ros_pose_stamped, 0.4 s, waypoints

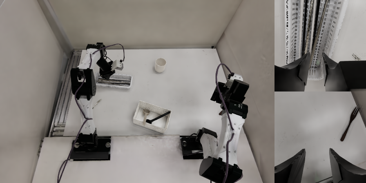R 205 -385 212, 69 -27 -67, -37 -93 0, 44. L 427 238 86, -4 -37 -93, -100 -6 6, 26. Camera -173 53 951, 49 -1 -87, -2 -100 0
right_pose: {position: {x: 0.2055, y: -0.3849, z: 0.2118}, orientation: {x: 0.898, y: -0.173, z: 0.398, w: 0.076}}
right_gripper: {position: 0.0440}
left_pose: {position: {x: 0.4267, y: 0.2384, z: 0.0859}, orientation: {x: 0.721, y: -0.668, z: 0.113, w: 0.149}}
left_gripper: {position: 0.0263}

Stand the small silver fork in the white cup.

right_pose: {position: {x: 0.2054, y: -0.3849, z: 0.2115}, orientation: {x: 0.898, y: -0.173, z: 0.398, w: 0.076}}
right_gripper: {position: 0.0450}
left_pose: {position: {x: 0.3365, y: 0.2892, z: 0.1072}, orientation: {x: 0.911, y: -0.404, z: 0.068, w: 0.042}}
left_gripper: {position: 0.0347}
